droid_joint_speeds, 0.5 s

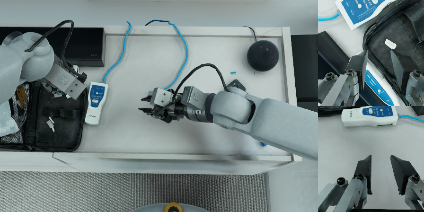R joints 1 51 -65 99 56 -19 -12, 440 100 68, 20 75 -63, 97 -25 0, 28. L joints -61 -49 128 -94 -21 -8 40, 489 312 88, 10 -5 -99, -80 58 -11, 34. Camera 156 47 1091, 27 0 -96, 2 -100 0

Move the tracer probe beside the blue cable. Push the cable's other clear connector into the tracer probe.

[0.27, 0.15, -0.14, -0.59, -0.24, 0.34, -0.93, 0.72, 0.01, 0.24, -0.03, 0.10, -0.25, 0.35, -0.05, 0.52]
